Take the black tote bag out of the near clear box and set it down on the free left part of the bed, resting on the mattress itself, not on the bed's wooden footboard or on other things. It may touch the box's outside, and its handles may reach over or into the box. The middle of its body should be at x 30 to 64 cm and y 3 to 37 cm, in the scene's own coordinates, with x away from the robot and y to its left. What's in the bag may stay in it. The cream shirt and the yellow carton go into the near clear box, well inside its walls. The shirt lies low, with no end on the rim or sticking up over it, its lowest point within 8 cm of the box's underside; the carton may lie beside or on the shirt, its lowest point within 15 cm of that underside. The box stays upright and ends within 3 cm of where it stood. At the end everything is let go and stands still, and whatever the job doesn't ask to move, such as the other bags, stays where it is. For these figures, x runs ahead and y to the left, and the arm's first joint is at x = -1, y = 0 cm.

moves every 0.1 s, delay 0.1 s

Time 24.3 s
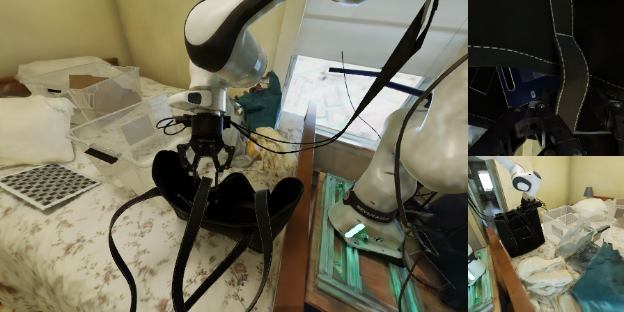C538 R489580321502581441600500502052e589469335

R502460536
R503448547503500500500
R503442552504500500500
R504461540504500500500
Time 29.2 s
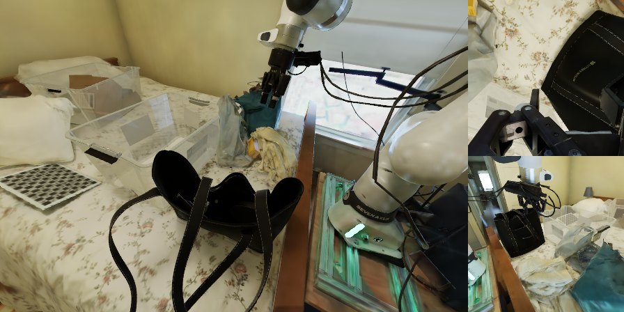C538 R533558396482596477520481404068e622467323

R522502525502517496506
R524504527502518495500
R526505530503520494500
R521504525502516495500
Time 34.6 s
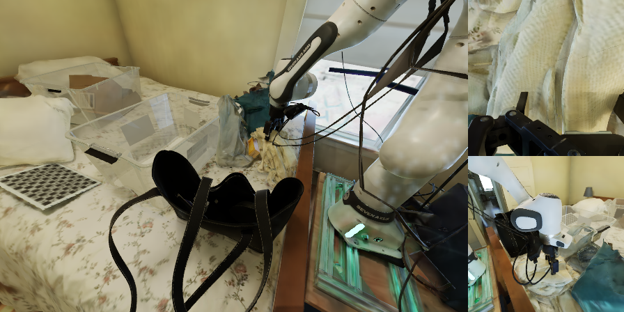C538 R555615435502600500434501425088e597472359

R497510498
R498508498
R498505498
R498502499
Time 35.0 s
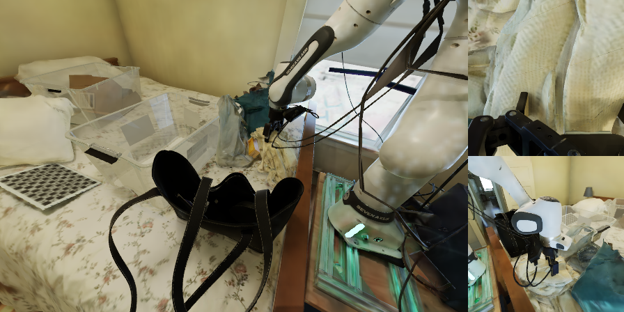C538 R555618435502600499434501425088e596473360

R497501499
R497500499
R498500499
R498500498
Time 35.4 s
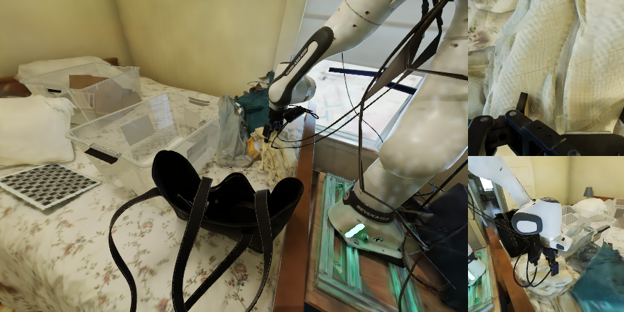C538 R555618435501600500434501425088e596473361

R499500498
R499500498
R500500498
hold
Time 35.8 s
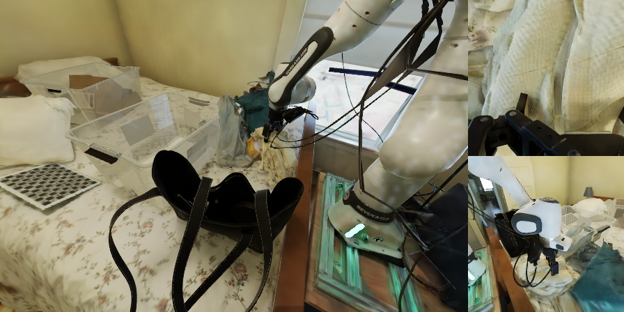C538 R554618435501600500433500426088e595473361

hold
hold
hold
hold
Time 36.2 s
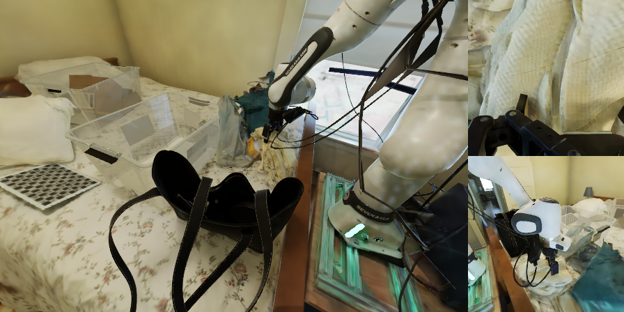C538 R554618434500600500434500425088e595473360

hold
R501499500500499500460
R501499500500500500460
R501499500500500500460
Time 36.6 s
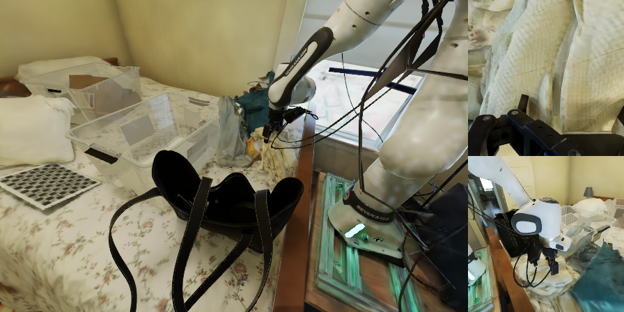C538 R554618434500600500434500425080e595473360

R500499500500500500460
R500499499500500500460
R499500497500500500460
R499500497500500500460
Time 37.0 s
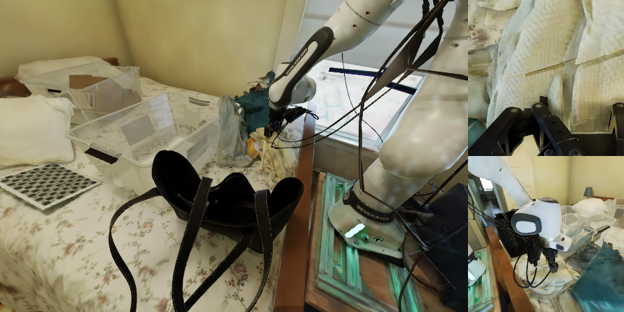C538 R554618435500600500434500425051e596473360

R500500497500500500460
R500500498500500500460
R500500498
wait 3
R502477496
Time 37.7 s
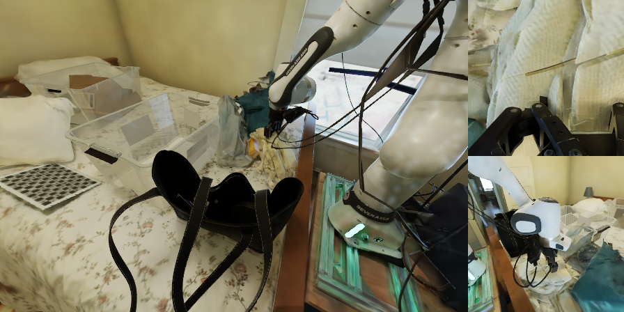C538 R554618434500600500434500425051e596473360

R503453493
R504430490
R505415488
R506409486
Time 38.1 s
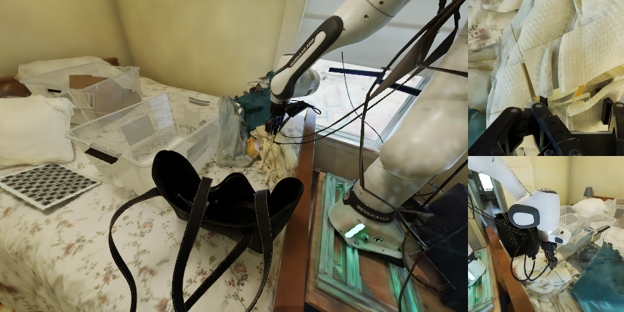C538 R554608433500600500434500424051e600470353

R506408486
R504409487
R502409489
R499409491
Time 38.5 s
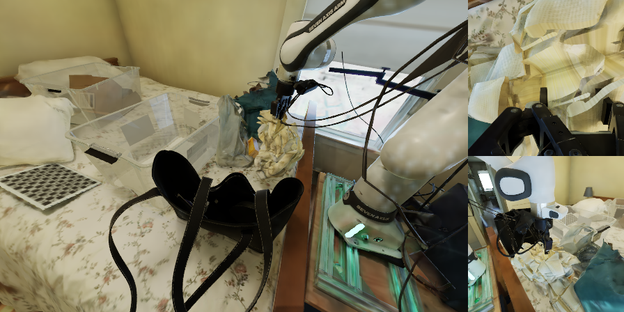C538 R554587428499600499434498425051e610466338

R497409491502501497490
R495410490502501497490
R493410490502501497490
R491411489502501497490
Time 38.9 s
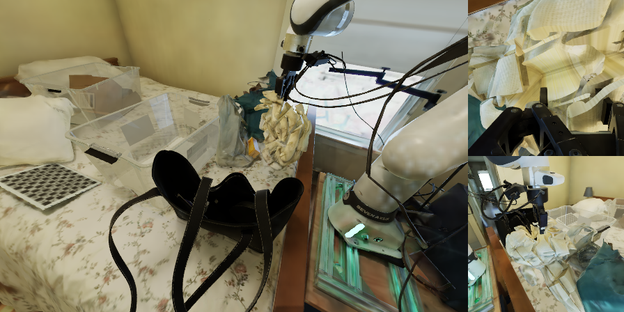C538 R552561422498600498435497424051e618466325

R489412489502501497490
R488413488501502497490
R487413487501503497490
R486413487501503498490
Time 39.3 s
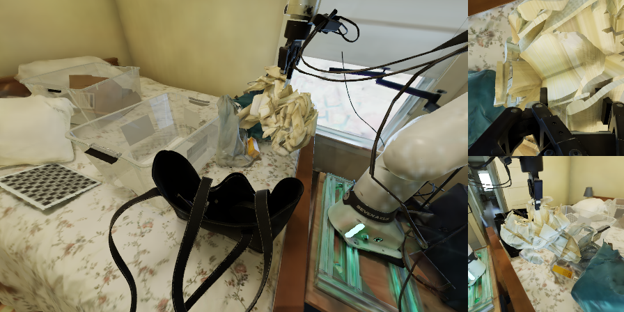C538 R549538415499600499436499423051e621467319

R485413486501503498490
R489436492500503498490
R494458499500503499490
R498478505499503498490
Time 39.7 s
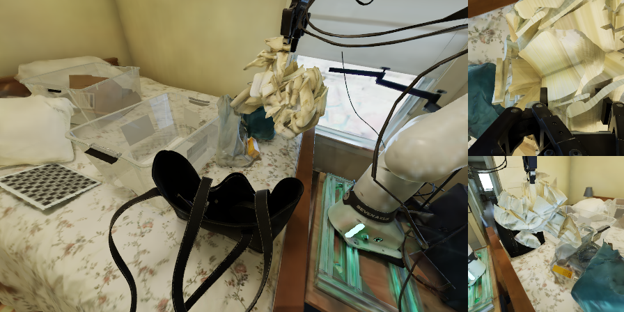C538 R545517410499600501436500423051e622467318

R500488508499503498490
R500490508499503498490
R500490509499503498490
R500489509500503499490
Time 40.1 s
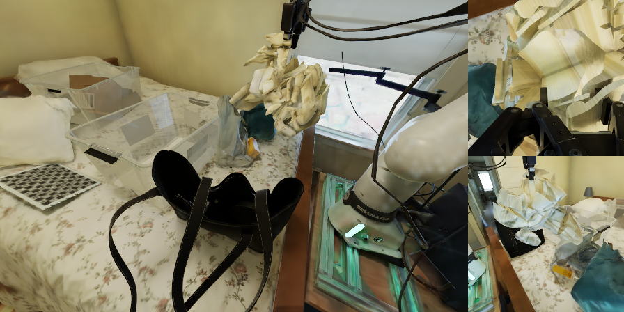C538 R544516409500600500436500423051e621467319

R500490508
R501492507
R502495504
R502497502
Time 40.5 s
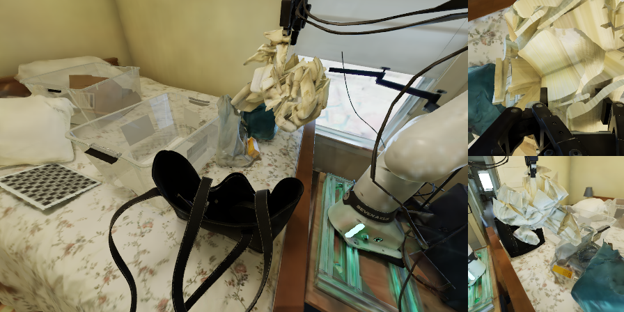C538 R544513411500600499434499425051e620467321

R502500500
R502501499
R502501499
R501501499
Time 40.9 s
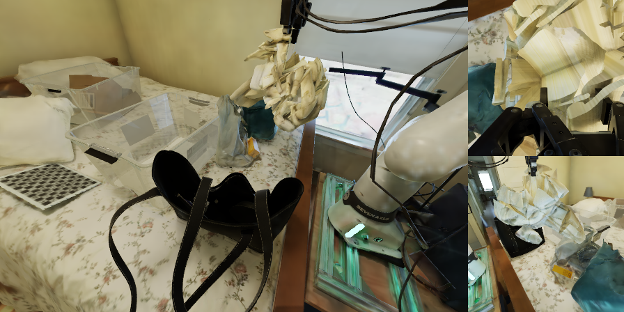C538 R544513412500600500434500425051e619466321

hold
R500501499
R500501498
R500501498
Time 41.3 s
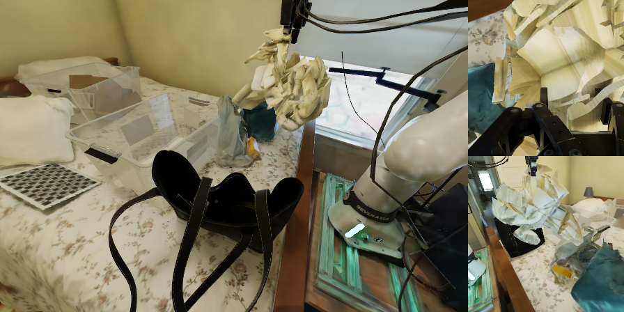C538 R544513412500600500434500425051e619466321

hold
hold
R501501499
hold
hold
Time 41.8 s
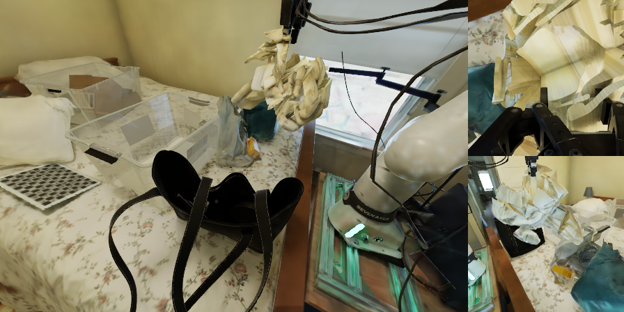C538 R544513411500600500434500425051e619466321

hold
hold
hold
hold
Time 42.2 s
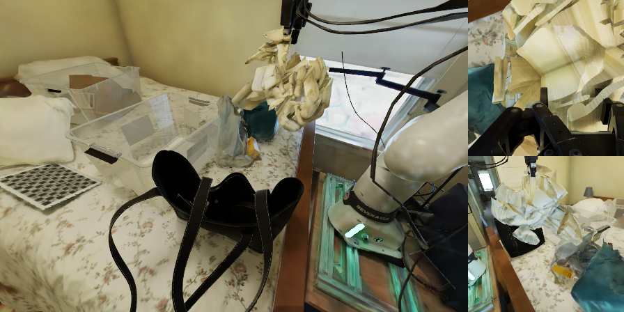C538 R544513411500600500434500425051e620467321

hold
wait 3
R487495495500503501490
R474490489501507503490
R462486483501509504490
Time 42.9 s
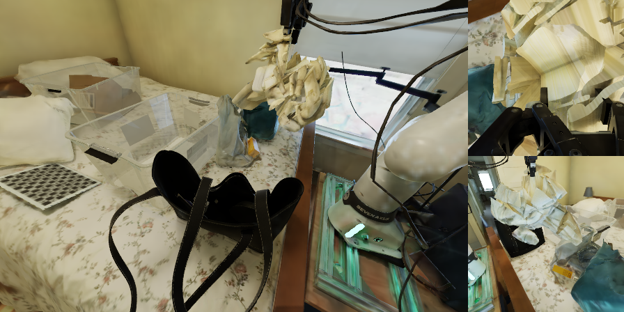C538 R544513411500600500434500425050e620467320

R464485485501507504490
R461484484500507505490
R458483484500508506490
R453481483499509507490
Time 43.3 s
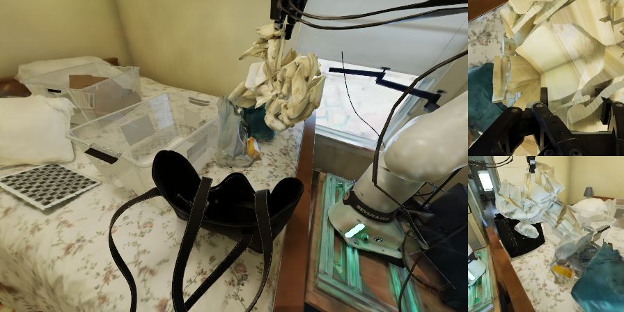C538 R535510405499600503427501432050e619467320

R459484487499507506490
R456485489499508506490
R452486491498509506490
R447485490498510506490
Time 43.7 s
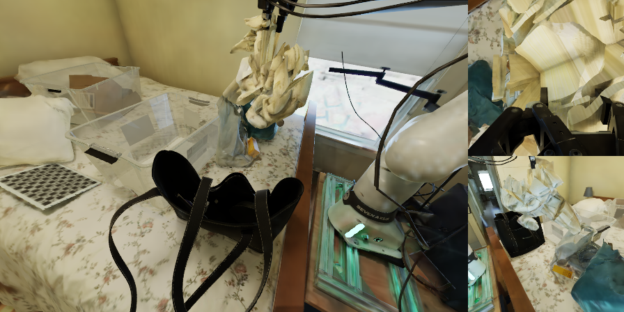C538 R526505400495600505421499439050e617466320

R454487493498507505490
R452488496498507505490
R448489499498508506490
R443488500498509507490
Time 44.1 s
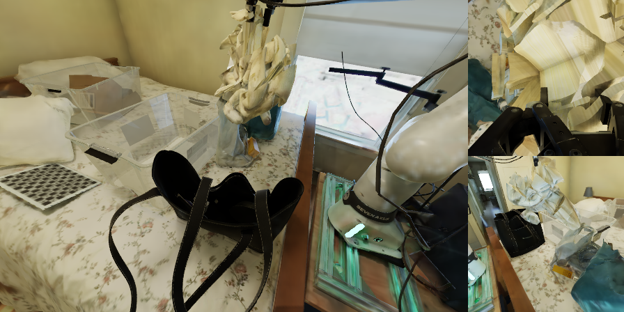C538 R515502397492599507416497446050e613466322

R451491501498507506490
R450492504498506507490
R448492508499505508490
R443492510499505510490
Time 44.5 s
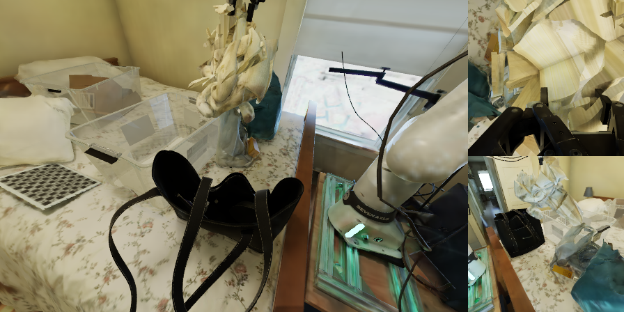C538 R503500396487599509412493453050e609466327

R452494508499504508490
R452496510499504508490
R450497513499504508490
R445497516500505509490
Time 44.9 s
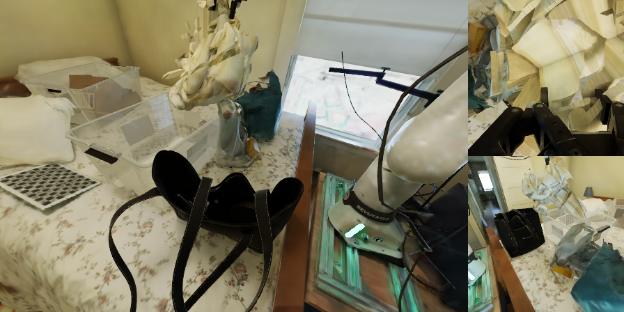C538 R492499398481598511411487457050e605466330

R454498515500504507490
R453499517500504506490
R451499519500504507490
R446498521500504508490
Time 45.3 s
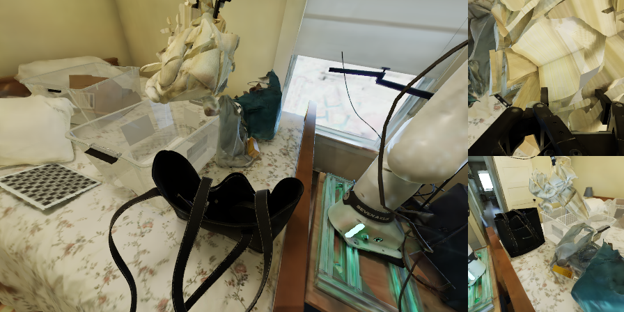C538 R480499402474596513410480462050e599467336

R454499517500503507490
R453500518500504507490
R450500519500504507490
R446500521500505508490
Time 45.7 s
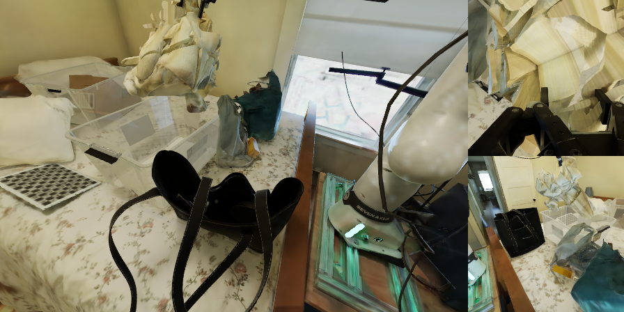C538 R469499407468593516410475465050e593468341

R454500517500504506490
R452504518500504507490
R450506519500504508490
R445509520501505509490
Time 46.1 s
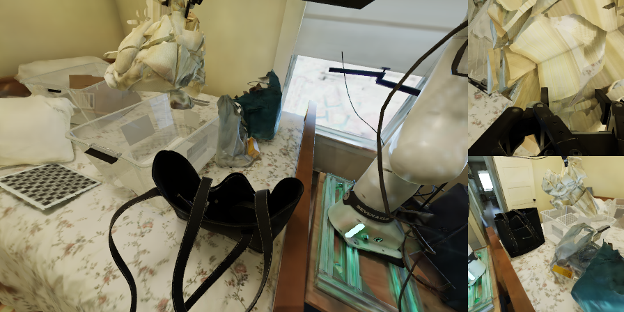C538 R458500412463591518410470469049e587471347

R454508516500504508490
R458517515499504505490
R461525514498504503490
R460531516499504502490
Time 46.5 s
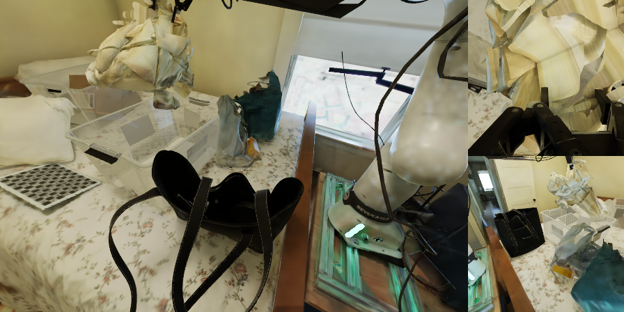C538 R447503416458589521411464473049e581474351

R465526513499503502490
R472532510498502500490
R478537508497501497490
R482543506497501495490
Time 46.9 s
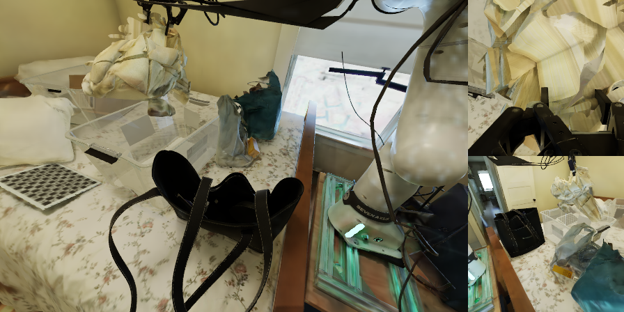C538 R440512419459589520410464476049e575478355

R484536505498500496490
R487539503497500496490
R490541502497501495490
R491546502497501495490
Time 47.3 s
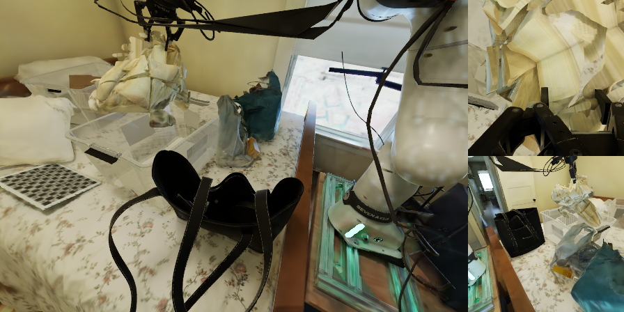C538 R438523420464591518408468477049e571481358

R493539501498501495490
R494542500498500495490
R495545500498500495490
R496550500497501494490
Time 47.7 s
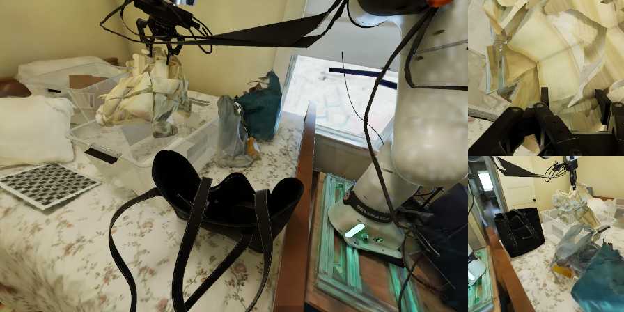C538 R437535420468594515407472478049e568484360

R495542500498501495490
R495544500498501495490
R495546499498501495490
R495550499498500495490
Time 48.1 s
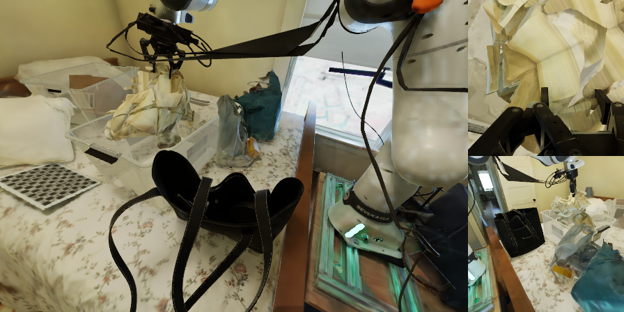C538 R438547420474596512405476480049e565487362

R495542499499500496490
R495544500499500495490
R495546500498501495490
R494550500498501494490
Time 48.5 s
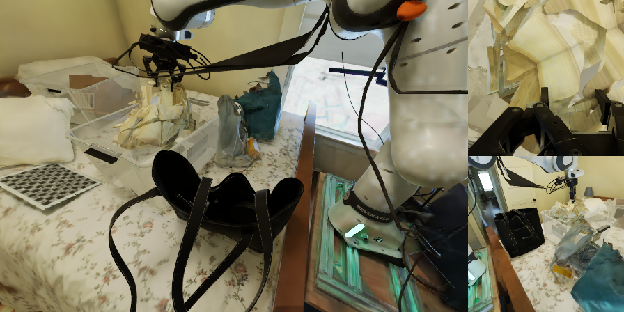C538 R438559420478597510404480480049e562491363

R494542500498501495490
R491543501499500497490
R489544502
R488549503
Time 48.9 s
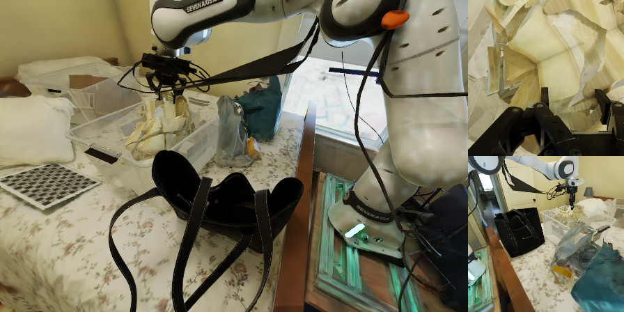C538 R438571420482598508403484481049e559495365

R490542502
R491544502
R491546502
R491549502
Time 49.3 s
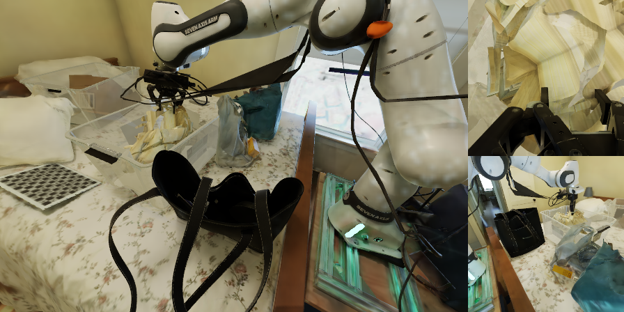C538 R435582421482598507403484481049e556499367

R492544501
R493541501
R493536501
R493532501
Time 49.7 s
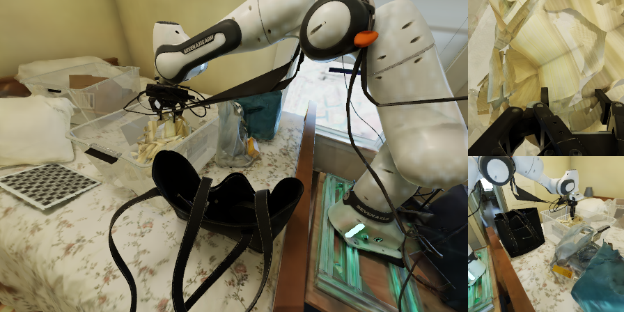C538 R434593422482598507403484481049e554504369

R494529502
R495528502
R495527502
R495526502
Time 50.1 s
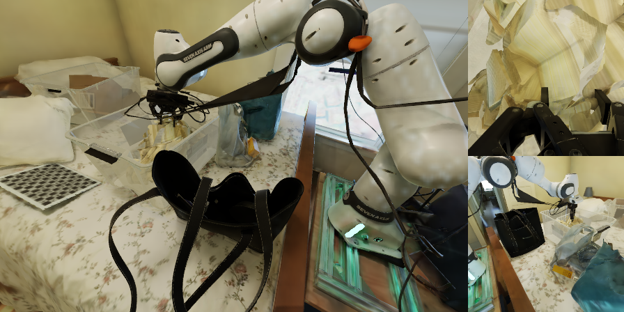C538 R433597422482598507403483481049e552506369

R495525502
R496525502
R496525502
R497523502
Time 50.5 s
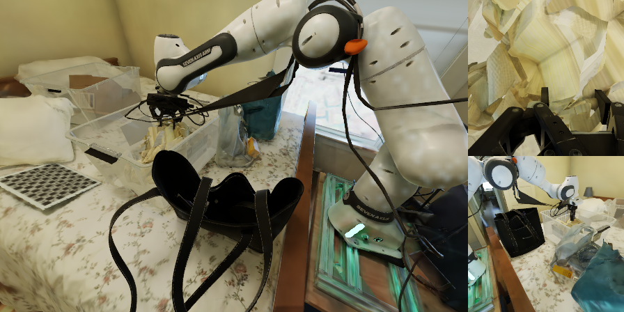C538 R432601422481598507403483481049e551508370

R497520502
R498518502
R498518501
R498518501
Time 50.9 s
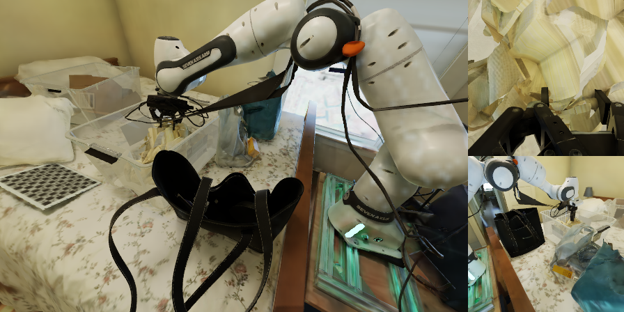C538 R432602422481598507403483481049e551509370

R498518501
R498516501
R499512501
R499506501
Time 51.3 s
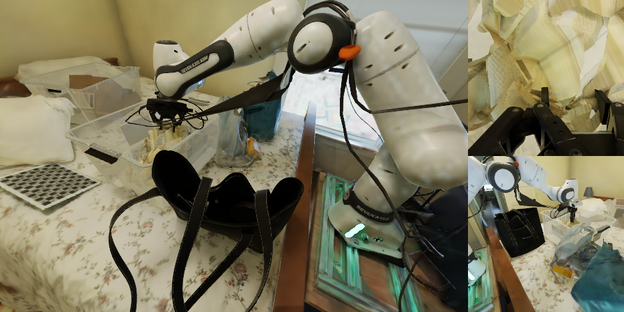C538 R431605422483598508403484481049e549510369

R501502502
R502500501
R502500500
R502500499
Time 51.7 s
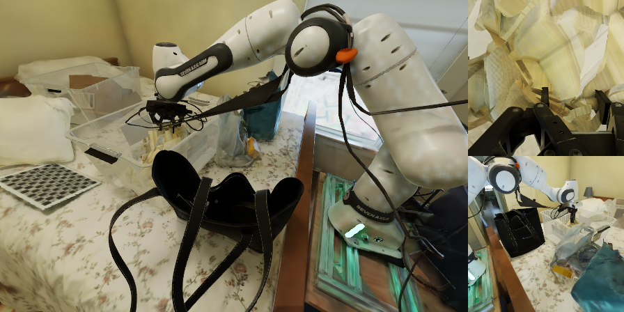C538 R431606422483598508403484481049e549512369

R502500499
R502500499
R502500499
R502500499
R502500499
R502500499
R502499499500500499540
R502497499500500499540
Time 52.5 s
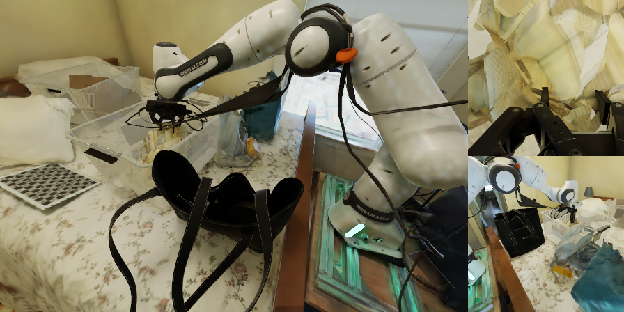C538 R431606423483598508403484481049e549512369

R502492499500500499540
R502487499500500499531
R503474499500500499522
R503460499500500499512
